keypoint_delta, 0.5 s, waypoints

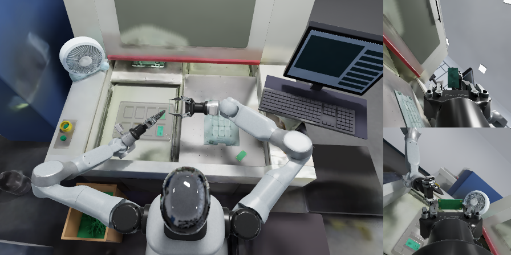R -99 983 647, -98 16 15, 2 -62 78, 66. L -134 1001 626, 79 -31 52, 9 -78 -61, 50. Camera 1301, 1 88 47, 100 -1 0

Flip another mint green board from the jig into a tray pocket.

R500500500500475532499526467 L500498501500496497499503504
